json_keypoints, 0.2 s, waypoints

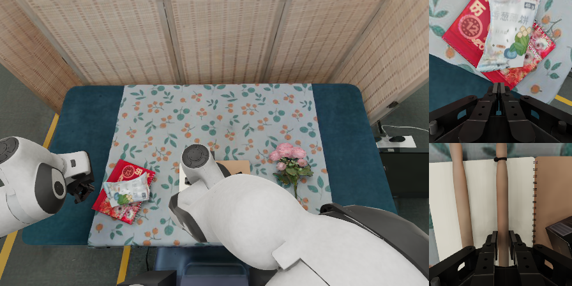R 394 18 37, 1 -1 -100, 0 -100 1, 15. L 366 393 152, 0 0 -100, -93 -37 0, 1. Camera 194 -26 878, 41 0 -91, -3 -100 -1
{"right": {"points": [392.2, 19.7, 156.6, 393.7, 35.5, 36.4, 393.6, 0.8, 36.9]}, "left": {"points": [366.9, 393.7, 272.3, 356.4, 389.6, 152.3, 376.3, 397.4, 152.2]}}

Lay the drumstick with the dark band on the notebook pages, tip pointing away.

{"right": {"points": [396.0, 18.6, 153.8, 396.1, 47.0, 33.7, 396.9, -10.6, 33.9]}, "left": {"points": [367.1, 393.6, 272.3, 357.1, 389.8, 152.4, 375.9, 397.2, 152.3]}}
